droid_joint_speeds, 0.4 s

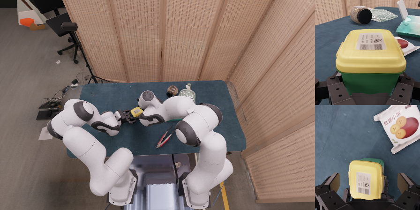R joints 30 21 8 -124 -16 164 62, 499 154 135, 28 18 -94, -77 -54 -34, 85. L joints 56 41 -34 -136 -90 130 127, 497 212 34, 53 -79 -31, -83 -56 1, 62. Camera -147 33 1242, 53 0 -85, 4 -100 2

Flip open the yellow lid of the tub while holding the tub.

[0.12, 0.11, -0.14, -0.01, -0.10, 0.21, 0.11, 0.00, -0.01, 0.00, 0.01, 0.00, 0.00, 0.00, 0.00, 0.74]
